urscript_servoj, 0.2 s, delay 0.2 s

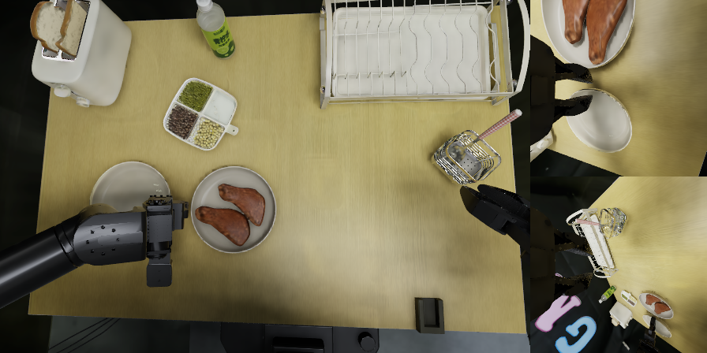R joints -51 -118 76 -142 62 -10 3, 348 -289 270, 62 44 -64, -10 86 49, 41. L joints -59 67 -93 -116 -57 -26 -72, 327 312 37, 17 27 -95, 0 96 28, 28. Camera 300 1 854, 12 9 -99, 1 -100 -9
servoj([-0.8912, -2.0531, 1.3267, -2.4827, 1.0802, -0.1784, 0.0483]) # right
rq_move(143) # right
servoj([-1.0368, 1.1710, -1.6315, -2.0256, -1.0009, -0.4469, -1.2613]) # left
rq_move(177) # left

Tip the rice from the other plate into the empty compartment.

rq_move(141) # right
servoj([-1.0294, 1.1621, -1.6371, -1.9977, -1.0127, -0.4498, -1.2347]) # left
rq_move(255) # left
